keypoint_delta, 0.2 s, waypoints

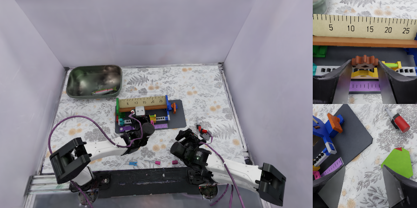R 167 878 292, 19 44 88, 78 47 -40, 68. L -73 844 387, -6 28 96, 99 -8 8, 43. Camera 966, 1 88 48, 100 -1 0

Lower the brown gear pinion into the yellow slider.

R500500500497497502504502498 L501500500455500497541493504
